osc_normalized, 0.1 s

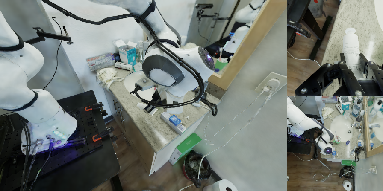R 408 -158 94, -20 41 -89, 93 36 -4, 32. Camera 209 -441 518, 37 61 -70, 86 -50 1

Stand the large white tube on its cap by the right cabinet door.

[0.007, -0.062, 0.020, -0.174, -0.055, -0.006, 0.99]
